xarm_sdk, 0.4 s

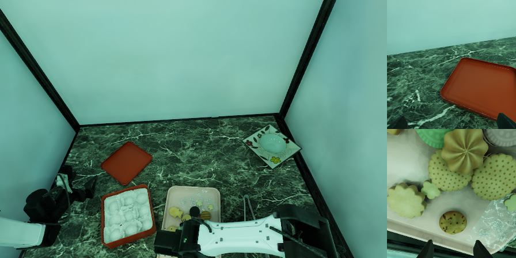R 68 -55 49, 0 -2 -100, 32 -95 1, 42. L 363 373 110, 94 -24 -22, -25 -97 -1, 94. Camera -50 -66 813, 67 -1 -74, -5 -100 -3
right.set_servo_cartesian([68.4, -55.2, 49.3, 179.2, 0.5, 18.4])
right.set_gripper_position(380)
left.set_servo_cartesian([362.8, 373.2, 110.0, -178.6, -77.1, -15.8])
left.set_gripper_position(850)

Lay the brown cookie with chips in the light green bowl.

right.set_servo_cartesian([67.6, -54.2, 27.4, 179.9, 0.1, 18.3])
right.set_gripper_position(372)
left.set_servo_cartesian([362.8, 373.2, 110.2, -178.5, -77.1, -15.9])
